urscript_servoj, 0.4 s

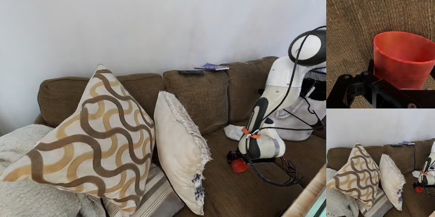R joints -9 66 8 -132 20 204 0, 383 -23 47, 7 -1 -100, 42 91 2, 82. Camera 138 671 791, 69 -45 -56, -51 -86 6
servoj([-0.1543, 1.1586, 0.1454, -2.3008, 0.3406, 3.5591, 0.0046])
rq_move(19)

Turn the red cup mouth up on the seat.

servoj([-0.1479, 1.1527, 0.1328, -2.3419, 0.3502, 3.6351, -0.0046])
rq_move(17)
